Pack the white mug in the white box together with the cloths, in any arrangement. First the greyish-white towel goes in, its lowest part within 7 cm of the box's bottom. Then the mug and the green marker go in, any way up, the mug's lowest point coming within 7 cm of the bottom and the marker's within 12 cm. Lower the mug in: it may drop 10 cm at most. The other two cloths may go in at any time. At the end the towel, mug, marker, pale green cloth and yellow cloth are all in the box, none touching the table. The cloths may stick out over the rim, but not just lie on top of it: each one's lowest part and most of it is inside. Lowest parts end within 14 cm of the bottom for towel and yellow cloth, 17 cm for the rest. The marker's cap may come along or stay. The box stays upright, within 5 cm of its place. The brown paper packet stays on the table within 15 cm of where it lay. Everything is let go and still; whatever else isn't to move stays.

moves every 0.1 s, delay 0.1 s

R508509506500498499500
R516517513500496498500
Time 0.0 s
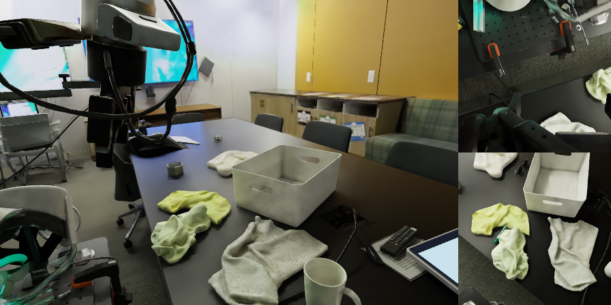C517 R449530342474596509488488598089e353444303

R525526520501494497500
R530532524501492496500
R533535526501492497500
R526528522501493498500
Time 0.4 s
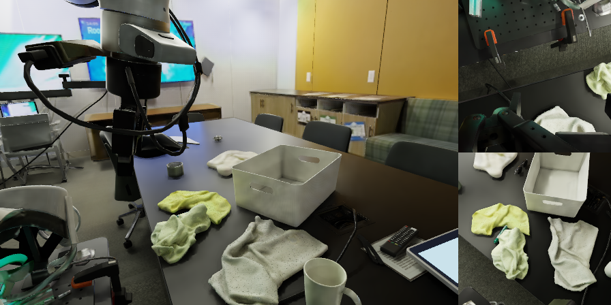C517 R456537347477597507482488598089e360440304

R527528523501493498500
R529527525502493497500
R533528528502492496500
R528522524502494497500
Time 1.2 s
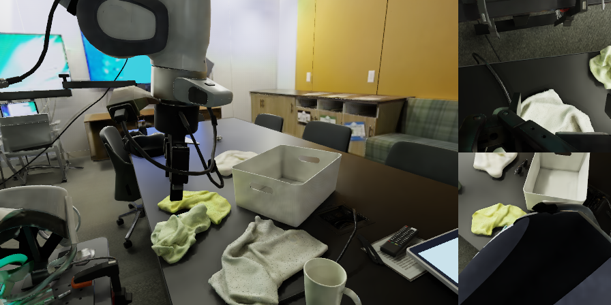C517 R468553357483598505469490595089e380434312

R531525526501493498500
R533526527501493497500
R536528529502492497500
R530524525502493498500
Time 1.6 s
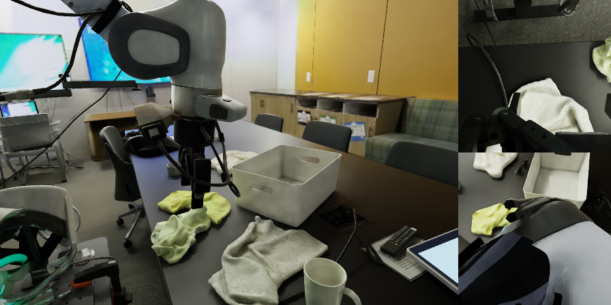C517 R476560363485599504463491593089e391433318

R531526526501493498500
R533527527501493497500
R536529530501492496500
R531524525501494497500
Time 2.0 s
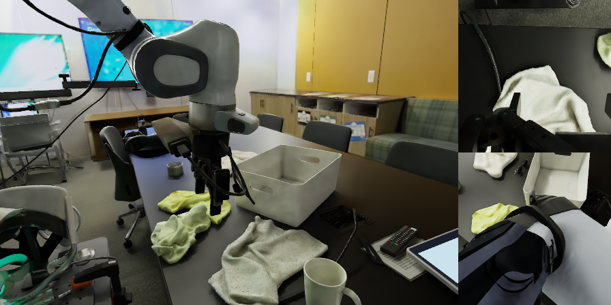C517 R484569370488599503457492590089e404435325

R532526525501493497500
R534528525501493497500
R537530527501492496500
R532525524500493497500
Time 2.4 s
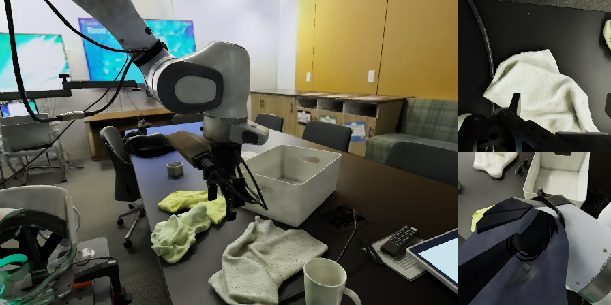C517 R490576375490599503452493587089e413437330

R533527524500492497500
R535528525500492496500
R538531526499491495500
R532526522499492496500
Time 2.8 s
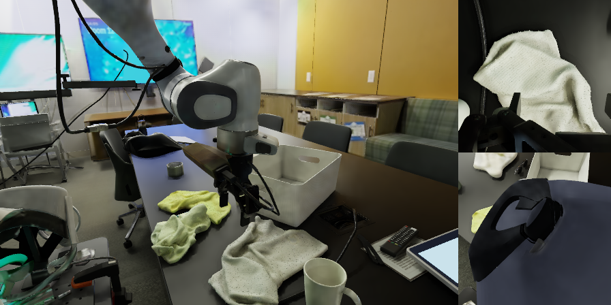C517 R498584382492600502446494584089e423443337

R533528523499492496500
R535529524499492496500
R537531525499491495500
R533527522500492496500
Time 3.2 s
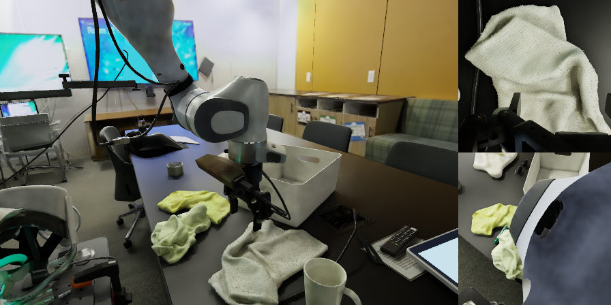C517 R504591387494600501442496581089e430448341

R530526521500493496500
R528522518500493496500
R526518516499494496500
R523515515499494497500
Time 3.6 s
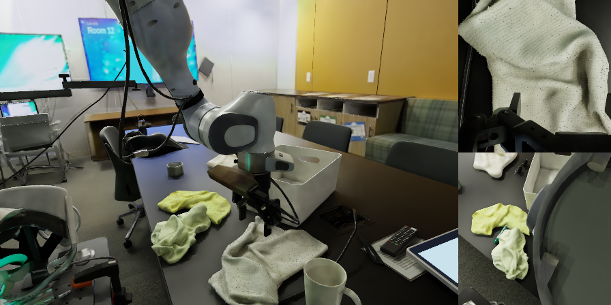C517 R510599392496600500437497578089e437454346

R520513513499495497500
R518510511500496497500
R517509509500496497500
R516508508500496497500
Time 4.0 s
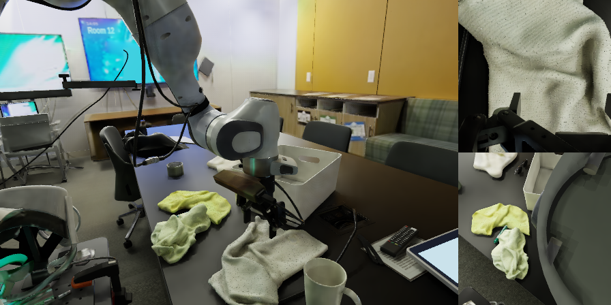C517 R513603395497600500435498576089e440458349

R515507508500496497500
R515507508500496497500
R513505507500497497500
R512503506500497497500
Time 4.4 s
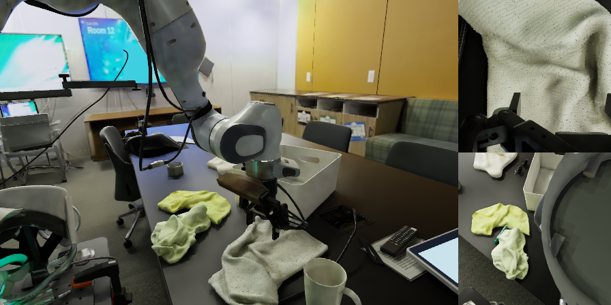C517 R515605396498600500434499575089e442460350

R510502505500497498500
R509500504499497498500
R508500504499498498500
R508499503
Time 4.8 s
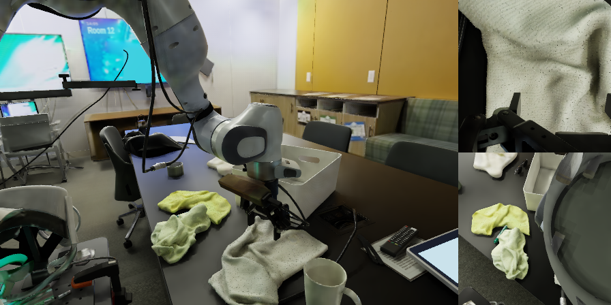C517 R516605397499600500433499574089e443462350

R506500502
R505500500
R503500499
hold
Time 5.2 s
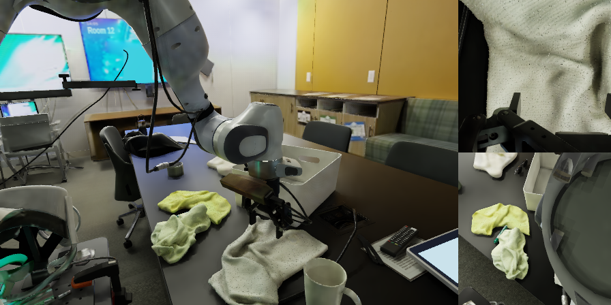C517 R517605398500600499432500573089e443462351

hold
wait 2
R498508500
R498517500
R498526500
